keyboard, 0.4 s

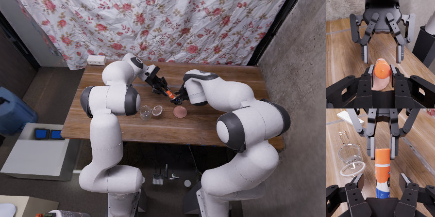R 88 956 679, -64 70 32, 45 1 89, 60. L 40 939 705, 76 51 -40, -45 -1 -89, 25. Camera 1141, 1 85 53, 100 -2 0

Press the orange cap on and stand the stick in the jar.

R> d38 r37 s17 z11 L> a19 r14 s9 i4 j6 x25
